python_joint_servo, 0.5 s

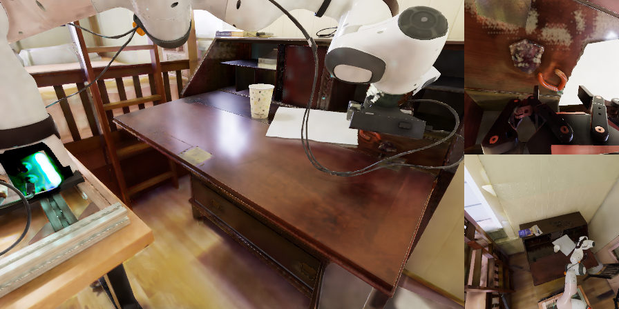R joints -25 73 -43 -53 92 116 -95, 684 -526 34, 63 17 -75, -25 97 1, 70. Camera -34 -640 281, 65 59 -48, 67 -74 -1
arm.servo_j([-0.435, 1.280, -0.751, -0.930, 1.609, 2.018, -1.660])
arm.gripper.move(0.070)

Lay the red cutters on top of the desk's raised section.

arm.servo_j([-0.492, 1.371, -0.720, -0.781, 1.635, 2.051, -1.630])
